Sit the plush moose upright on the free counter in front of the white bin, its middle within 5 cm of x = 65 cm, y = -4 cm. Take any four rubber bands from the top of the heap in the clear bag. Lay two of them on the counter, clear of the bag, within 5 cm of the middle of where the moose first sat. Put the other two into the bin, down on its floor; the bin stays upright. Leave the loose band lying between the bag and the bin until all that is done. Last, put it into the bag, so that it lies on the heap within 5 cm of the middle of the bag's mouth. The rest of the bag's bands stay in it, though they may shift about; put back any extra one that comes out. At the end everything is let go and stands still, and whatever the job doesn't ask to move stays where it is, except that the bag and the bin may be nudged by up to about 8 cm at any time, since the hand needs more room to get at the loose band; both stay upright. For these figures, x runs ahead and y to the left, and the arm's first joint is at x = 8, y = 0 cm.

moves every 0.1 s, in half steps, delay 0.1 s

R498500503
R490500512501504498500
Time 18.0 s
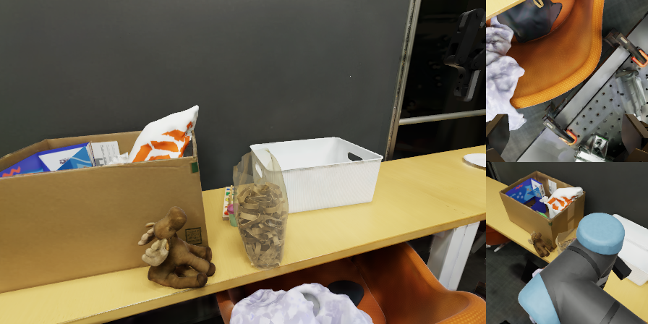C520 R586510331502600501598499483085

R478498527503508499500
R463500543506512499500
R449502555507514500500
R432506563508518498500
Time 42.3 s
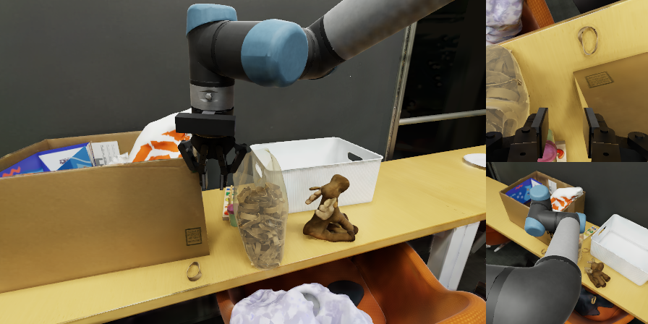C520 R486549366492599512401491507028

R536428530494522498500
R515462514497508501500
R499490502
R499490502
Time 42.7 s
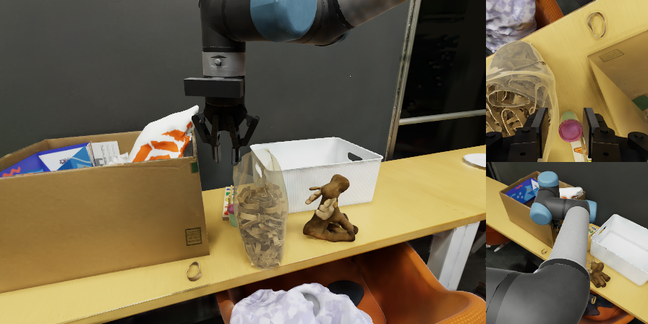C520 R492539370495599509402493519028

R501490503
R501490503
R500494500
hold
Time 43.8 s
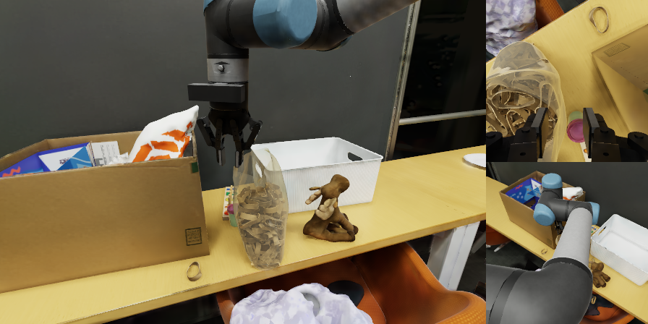C520 R495545373497600506405495530028

R530566516490526494500
R510524504497508498500
R501510498
R501508498
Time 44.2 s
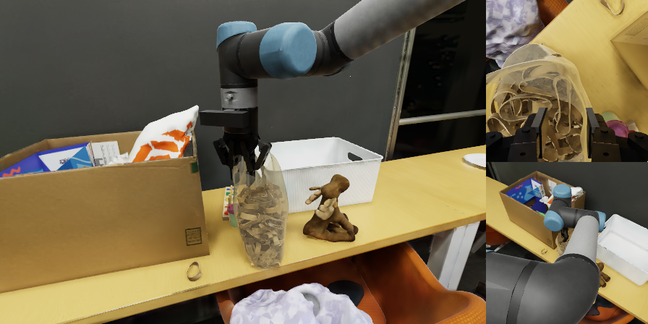C520 R500555376500600500411500545028

R503506499
R503506499
R501506498
R500504500
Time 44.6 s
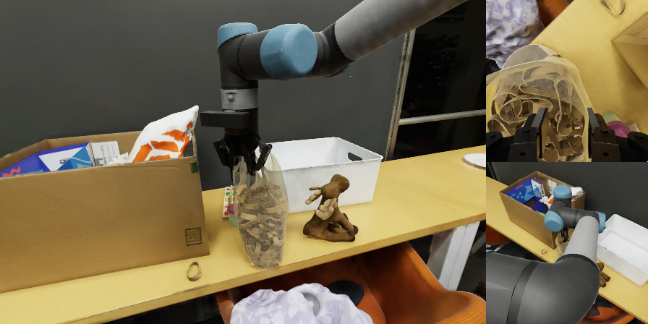C520 R500556376500600500411500546028

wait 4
R500512500
R500520500
R500524500
R500518500
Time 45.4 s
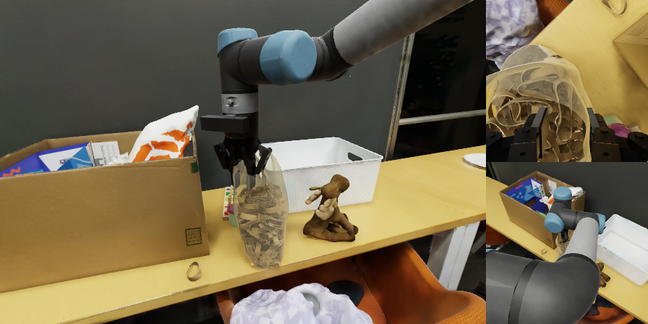C520 R500558376500600500411500546028

R500516500
R501516498
R501516498
R501514498
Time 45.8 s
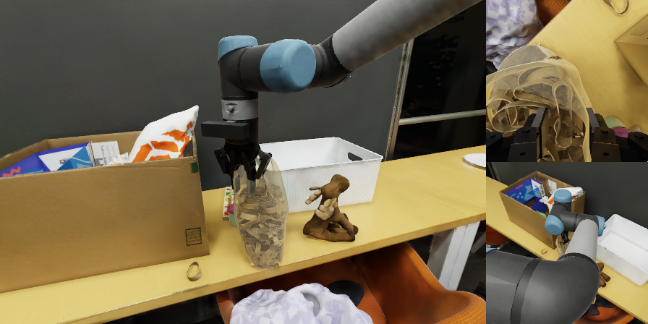C520 R500561376500600500411500546028

R500508500500500500472
R500504500500500500472
R500502500500500500475
R500500500500500500489
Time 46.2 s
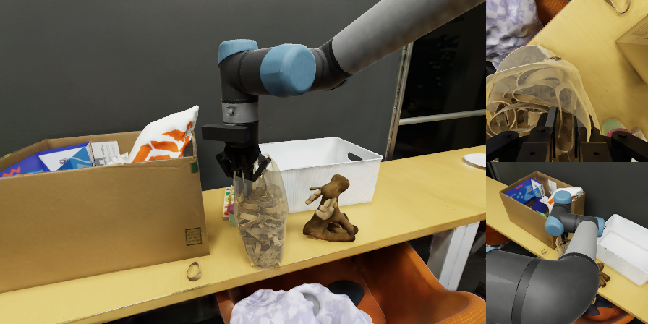C520 R500562376500600500411500546012

R500500500500500500489
R500500500500500500489
R500476500
R500454500
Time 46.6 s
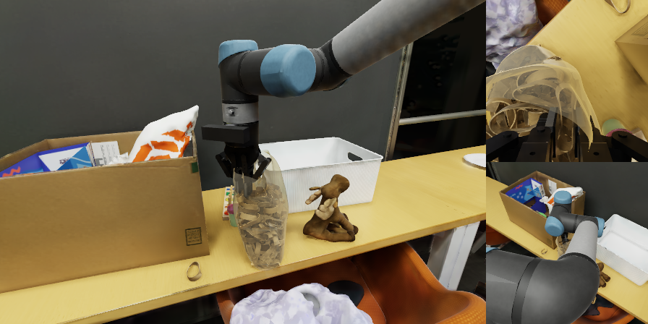C520 R500562376500600500411500546012

R511410502500498500490
R518382505
R501376472505484496490
R480392438507472493490
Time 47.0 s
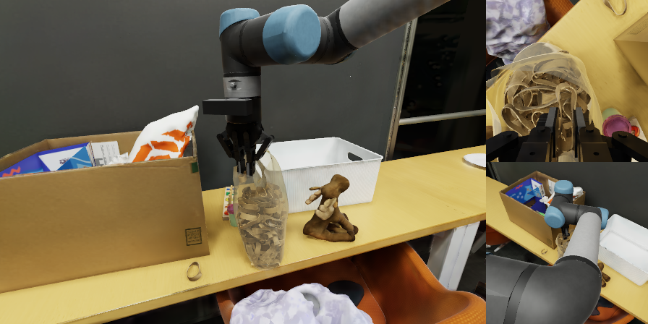C520 R502548376501600499410501544012

R460410406508462491490
R456414401507462493490
R468442435505476496490
R487468473504490498490
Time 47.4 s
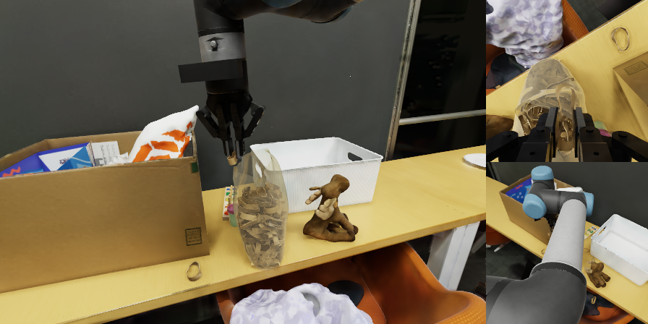C520 R496533361506600504403505524012

R500488500
R498490499
R498492499
R498492499
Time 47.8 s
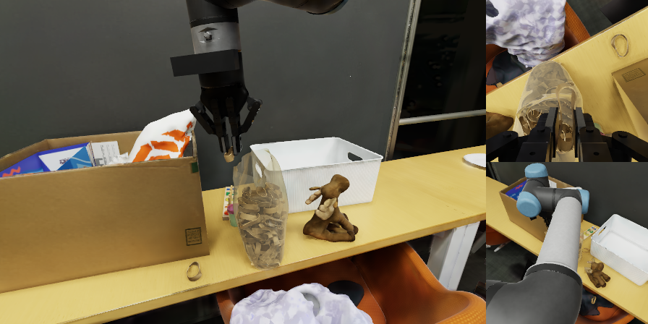C520 R495531359507600505403506523012

R498494499
R498496499
hold
hold
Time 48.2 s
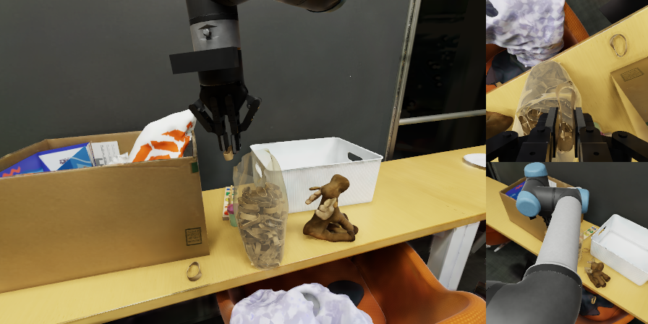C520 R495530359507600505403505522012

hold
R489514502500496500490
R459556509501488498490
R418616514503474495490
R384676512506464490490
R368716499507458488490
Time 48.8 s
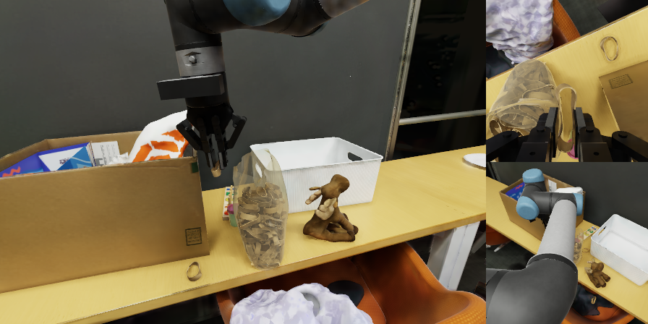C520 R486543361507599507401506513012

R373736484507458488490
R392730469505460489490
R420696466505466489490
R451634473503478492490
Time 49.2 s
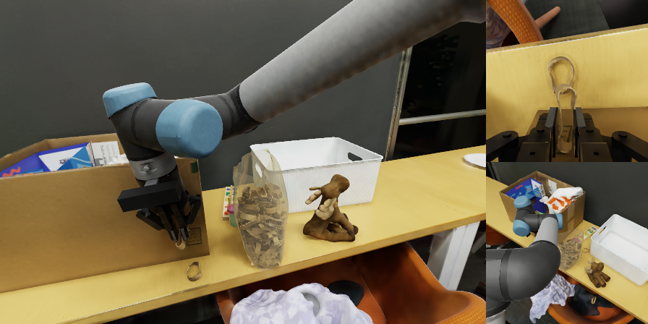C520 R464582358511598515402513487012

R481566485502490497490
R498522496
R503508499
R502506501
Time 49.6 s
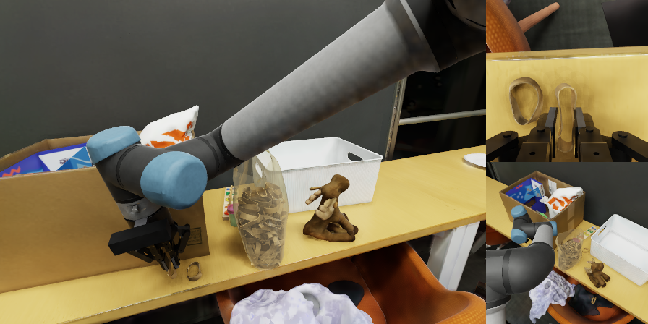C520 R459594355512598517403515481012

R503506499
R503506499
R501506498
R500504500
hold
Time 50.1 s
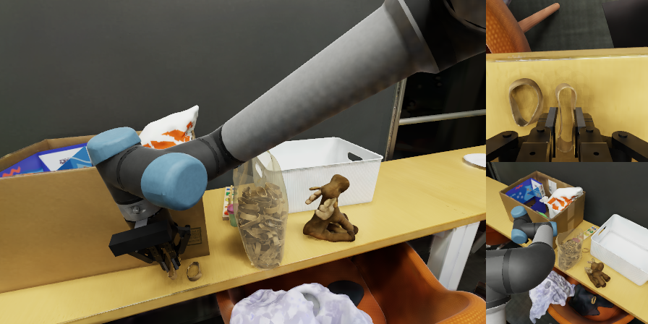C520 R459595355512598517403516481012

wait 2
R500512500
R500522500
R500522500
R500518500
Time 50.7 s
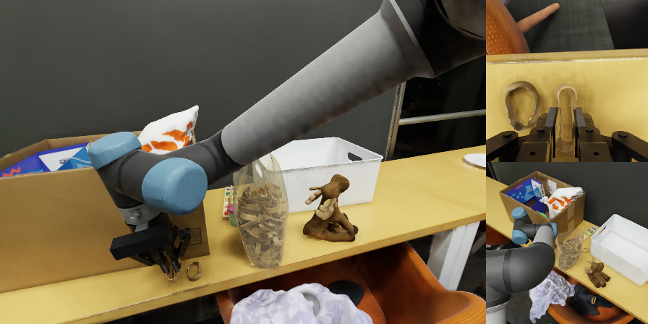C520 R459597355512598517403516480012

R502510501500500500514
R503506499500500500513
R501500498500500500513
hold
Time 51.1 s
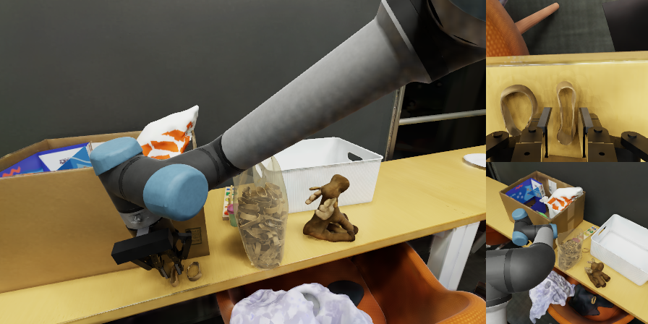C520 R459599355512598517403516480023

R502478501
R502458501
R522428507500504500500
R540412511
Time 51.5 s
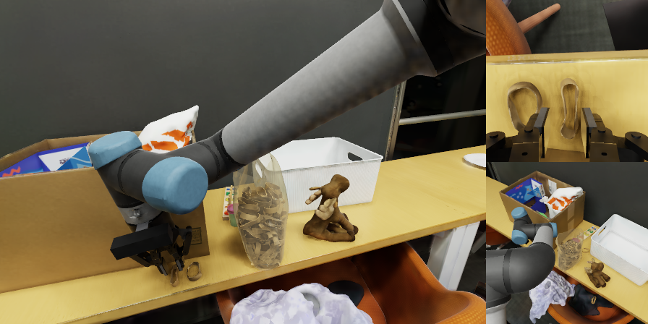C520 R460595355513598516403516481025

R558396517500516504540
R560392517498524506540
R565390517497534508540
R563392516497536508529
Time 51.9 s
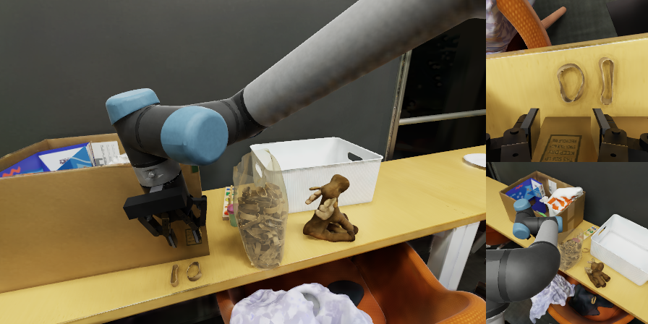C520 R470578358513598514401514491046

R565392517497536508516
R563392516497536508500
R565392517497536508500
R563392516497536508500
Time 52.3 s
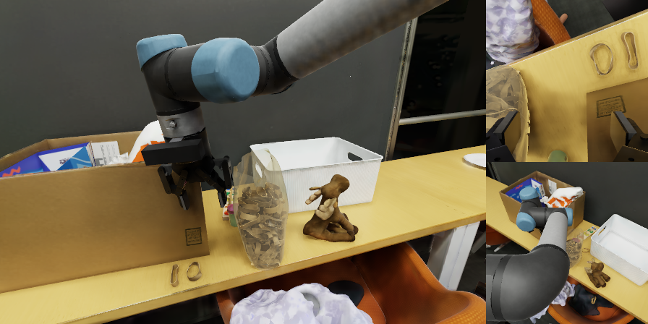C520 R481559360511599510401510513069

R566392516497536508500
R564392515497536508500
R541432510498524506500
R518468505498510503500
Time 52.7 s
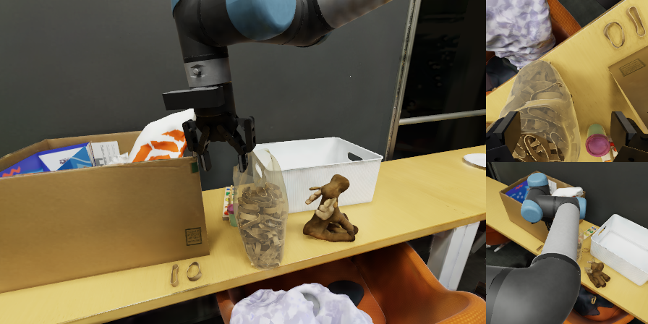C520 R492541363508599506406506535069

R502494501
R502494501
R500494500
R500496500
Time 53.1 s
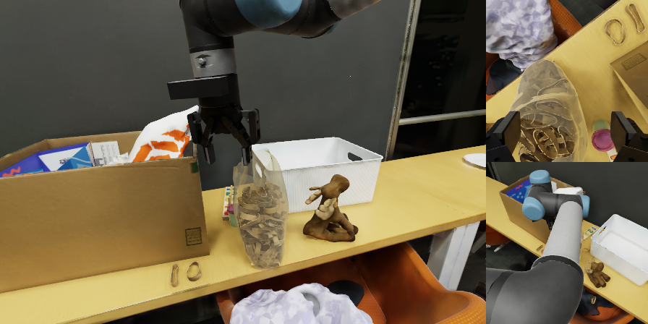C520 R494539363508600505407505537069

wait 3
R506510506501506503500
R516540520500524504500
R528576534496546510500
R537598542495560511500
R539598539494556510500
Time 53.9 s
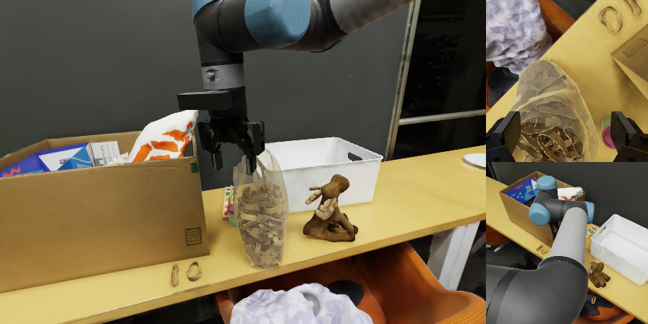C520 R497547368504600503415502553069

R529572525496540507500
R514538511496518502500
R504516500
R501508498
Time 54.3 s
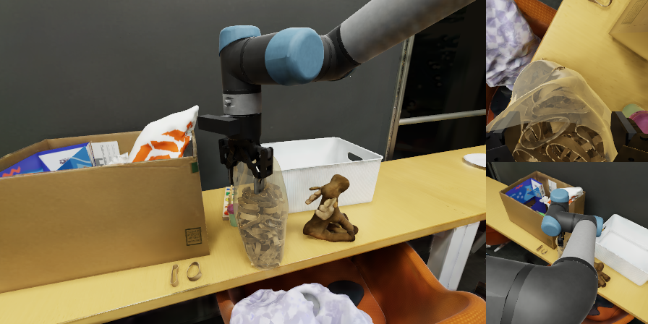C520 R501558372500600500429500571069

R501508498
R500506500
R500506500
R500506500
hold
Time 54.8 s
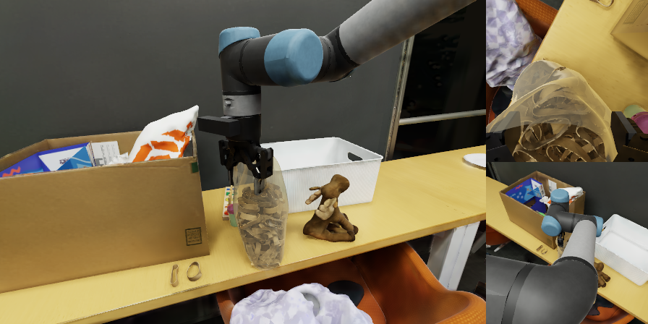C520 R501558372500600500429500571069

hold
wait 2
R501508498
R501514498
R501518498
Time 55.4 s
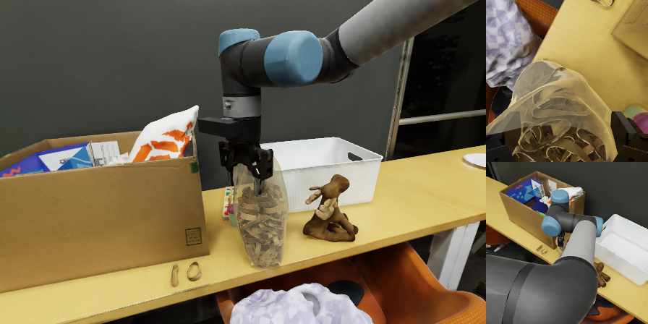C520 R501559372500600500429501571069

R501518498
R501520498
R500522500
R500524500
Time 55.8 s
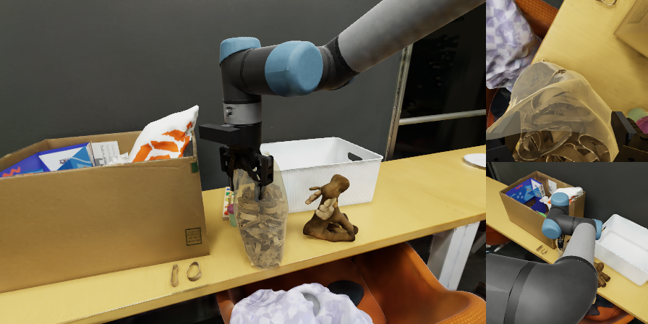C520 R502562372500600500429501571069

R500524500
R501520498
R501516498
R501508498500500500460
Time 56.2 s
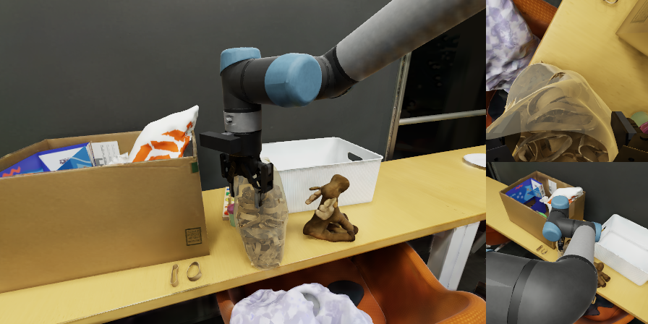C520 R501566372500600500429500571069

R500504500500500500460
R500500500500500500460
R501500498500500500460
R501500498500500500460
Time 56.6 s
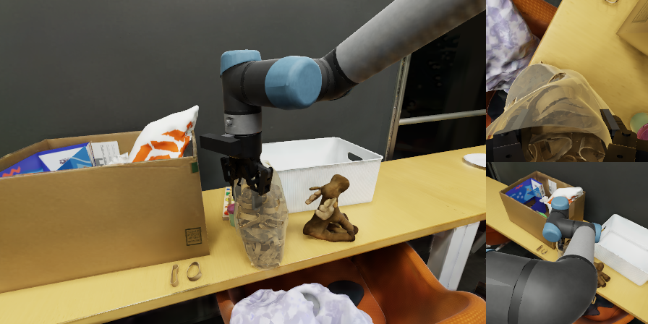C520 R501567372500600500429500571050

R500500500500500500460
R500476500
R500456500
R505414508
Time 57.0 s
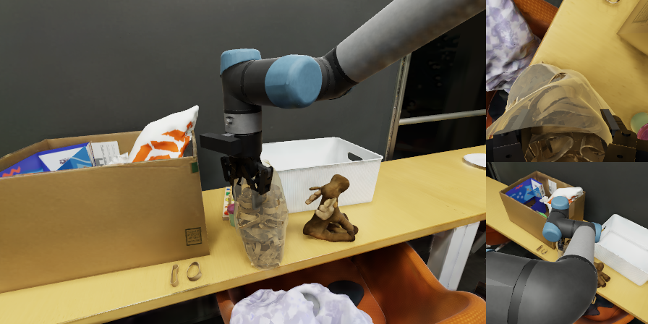C520 R502565371501600500429501571050

R509388515
R520374539502506501490
R528384558502512501490
R533402582502520501490
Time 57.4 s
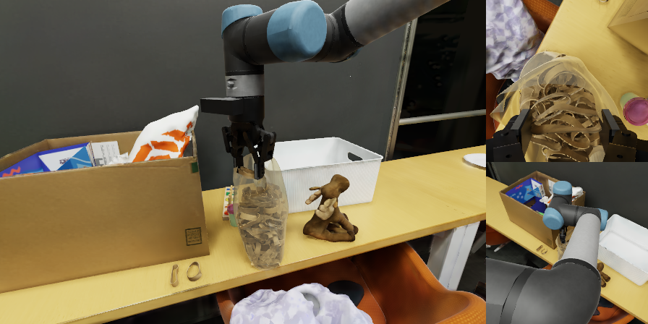C520 R504547376501600499431501572050

R536414593502524501490
R537424602502528501490
R536428603500530500490
R522454566500520500490
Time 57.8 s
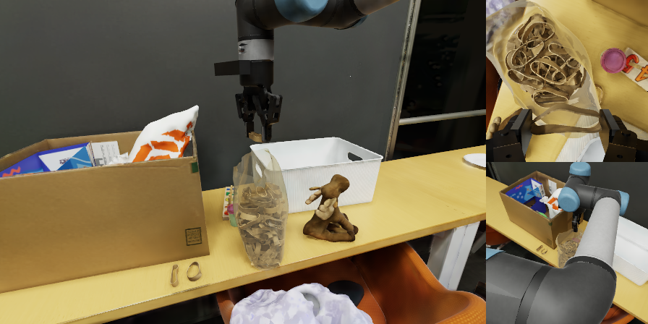C520 R511532392500600500442500582050

R511482528500508500490
hold
hold
hold
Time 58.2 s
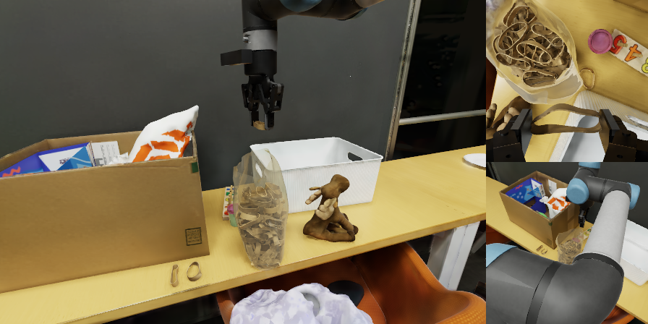C520 R513528398500600500447501585050

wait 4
R511526528
R547602594500506500490
R601702670500514500490
R585662632500512500490
R618698636500514500490
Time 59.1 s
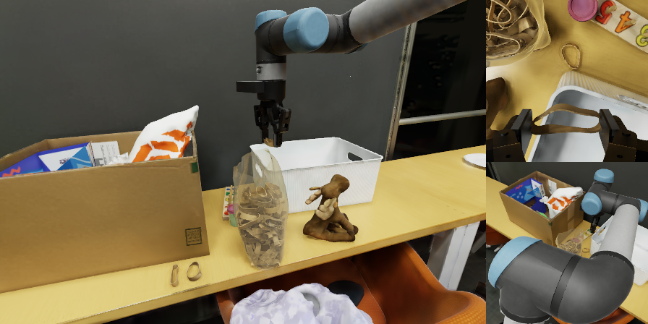C520 R523549417500600500452500588050

R650730633498514499490
R633702612497512501490
R617666574497510501490
R584618543500506500490
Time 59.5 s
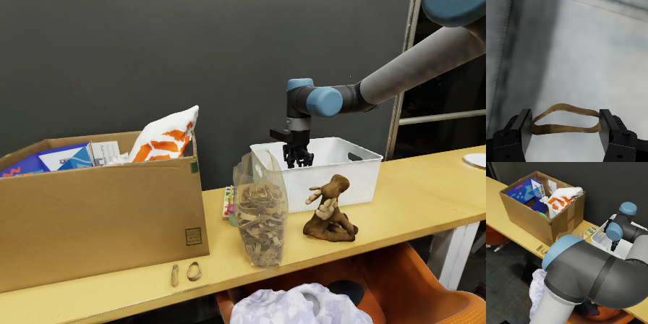C520 R545583438500600500459500591050

R569598534
R518530505
R502508497
R500508496
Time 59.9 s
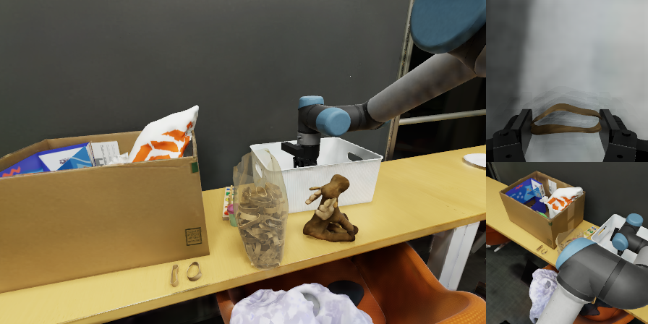C520 R555595443500600501461499592050

R499506497
R499506497
R501506498
R500504500
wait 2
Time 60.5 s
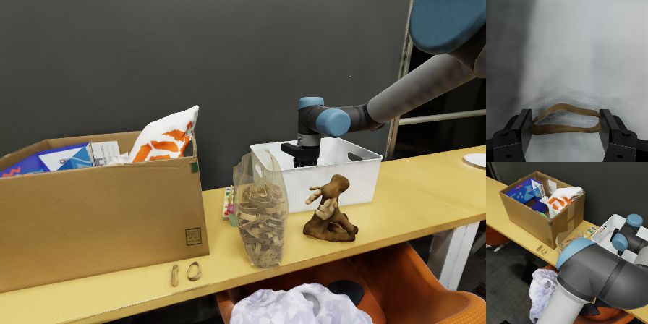C520 R555596443500600500461500592050

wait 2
R500512500
R500522500
R500522500
R500516500
R500508500500500500522
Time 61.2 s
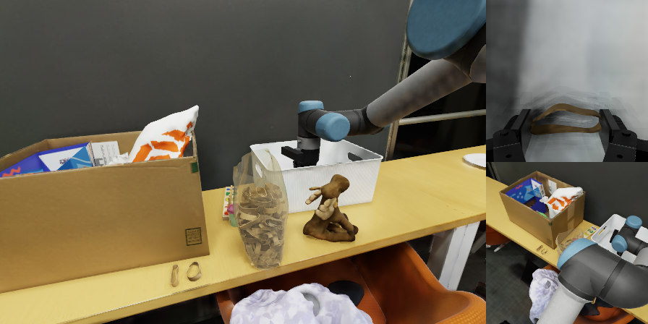C520 R555599443500600500461500592050

R498506499500500500522
R498502499500500500522
R501500498500500500514
R499478497
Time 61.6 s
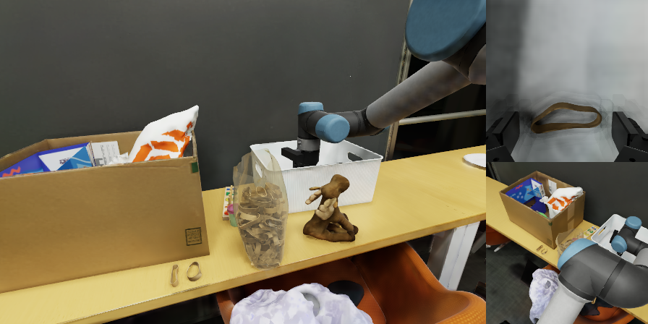C520 R555600443500600500461500592071

R498456499
R489418495
R480394490
R468376475500500500490
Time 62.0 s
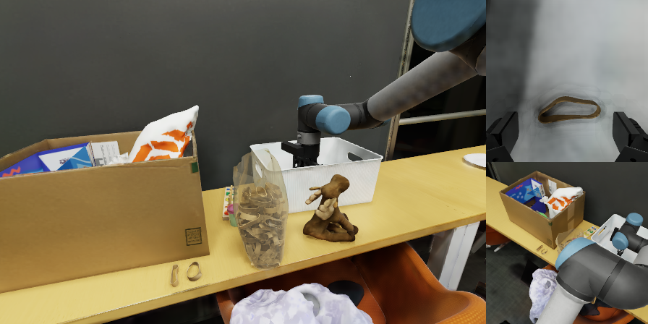C520 R554592442500600499461501592072

R463372465502498501490
R455378448502496501492
R452384437502492501500
R449390427500492500500
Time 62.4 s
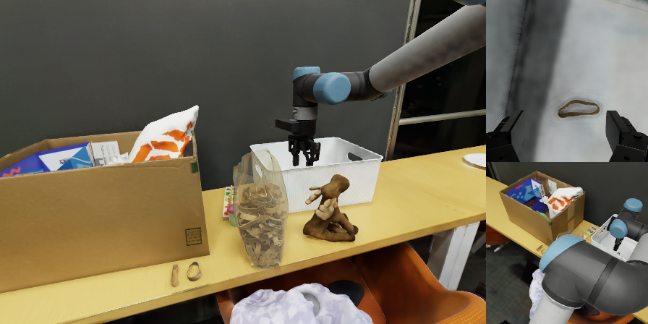C520 R548571435500600499459501591062

R450392426502492501500
R451392424502492501500
R452394422502492501500
R452394422500492500500
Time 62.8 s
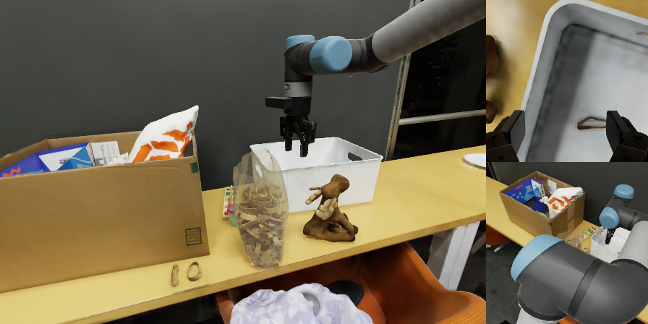C520 R539553421500600499455501589062

R450396421502492501500
R451394424502492501500
R451394424502492501500
R469430452
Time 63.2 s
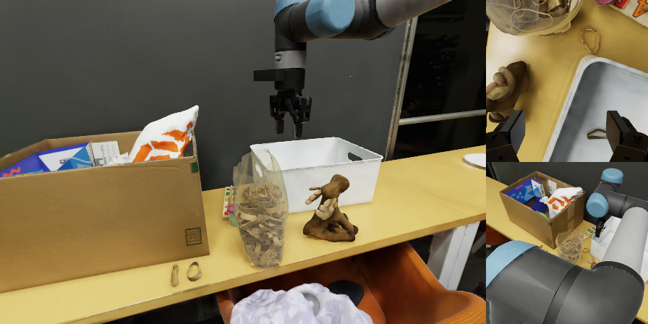C520 R530536407500600499450501587062

R486464477
R498490499
R498490499
R498492499
R498492499
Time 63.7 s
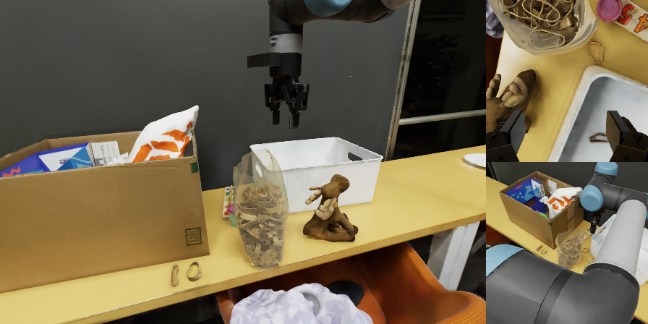C520 R528530403500600499449501586062

R498494499
R498496499
hold
hold
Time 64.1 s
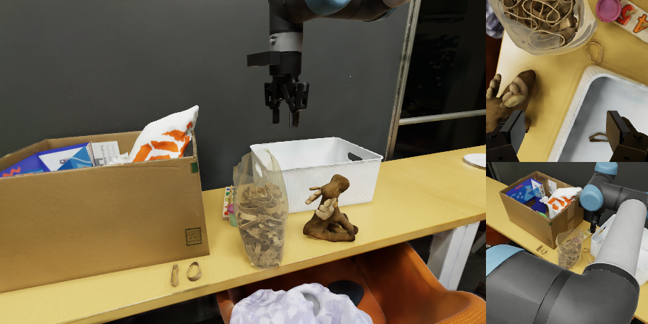C520 R527529403500600499449500586062

hold
R487536487500496500500
R459618453500490500500
R439688417500484500500
R448678413500484500500
R475596449498492499500
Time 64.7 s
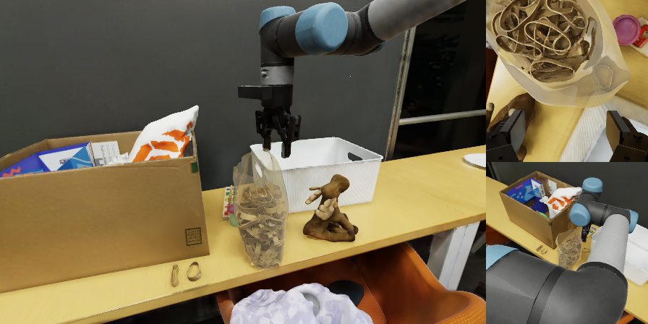C520 R520550394500600500443500582062

R496532483
R501510498
R501510498
R500510500
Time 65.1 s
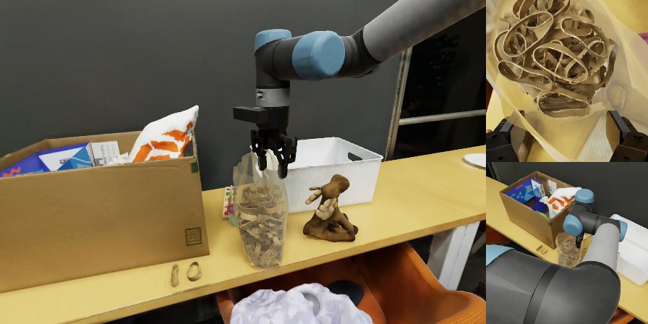C520 R518557390500600500442500581062

R502510501
R502506501
hold
hold
